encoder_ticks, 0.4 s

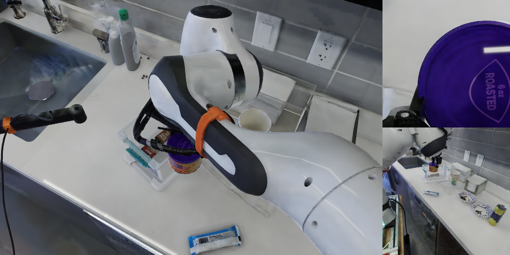R joints -39 55 92 -112 -47 96 56, 427 314 192, -20 -3 -98, -20 98 1, 82. Camera 156 31 851, 40 40 -83, 71 -71 0
1604,2671,3090,775,1519,3137,2688,82

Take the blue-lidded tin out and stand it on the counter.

1422,2647,3135,638,1525,3231,2889,42
